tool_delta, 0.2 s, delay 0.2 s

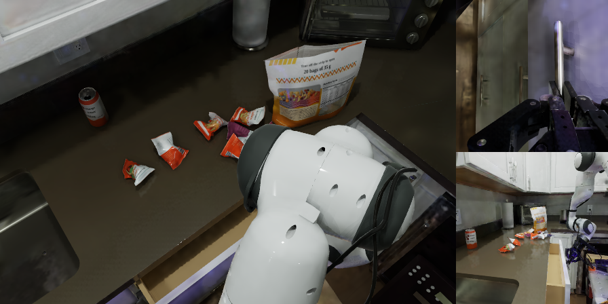R 72 1031 322, -71 69 11, -49 -60 63, 11. Camera 911, 0 83 56, 100 0 0

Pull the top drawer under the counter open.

R507483489502501500489
